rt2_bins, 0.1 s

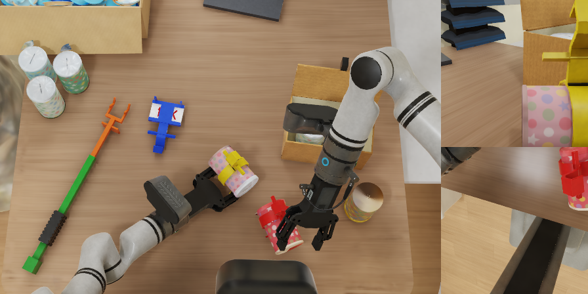R 206 -83 258, -62 27 -74, 8 -91 -41, 62. L 384 37 16, 60 -71 -38, -76 -64 0, 52. Camera -6 51 1324, 34 0 -94, 1 -100 0

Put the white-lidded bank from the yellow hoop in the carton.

0 128 128 128 128 128 128 0 128 129 128 128 128 128 215
